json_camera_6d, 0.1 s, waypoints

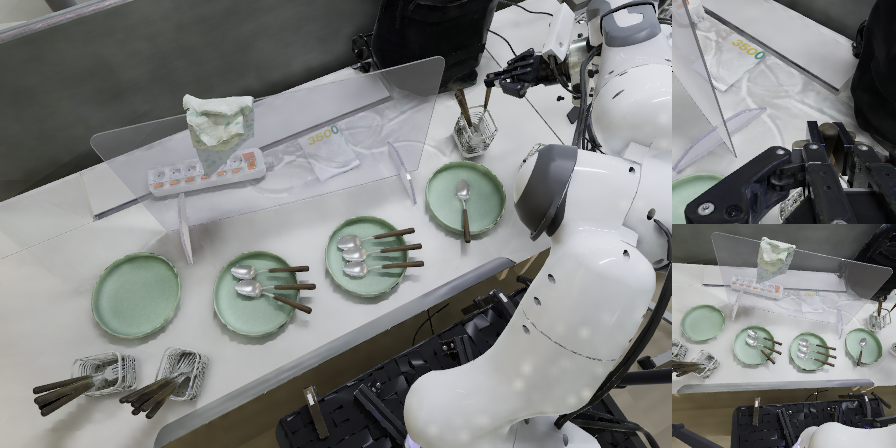R 356 -330 974, -73 -3 68, 39 -83 39, 15. Camera 1039, 0 -38 -92
{"arm": {"position": [0.356, -0.330, 0.974], "rotation": [-0.556, -0.551, -0.623, 0.392, -0.834, 0.387], "gripper": 0.015}}

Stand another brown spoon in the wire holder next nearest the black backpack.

{"arm": {"position": [0.361, -0.319, 1.002], "rotation": [-0.579, -0.524, -0.625, 0.387, -0.851, 0.355], "gripper": 0.000}}
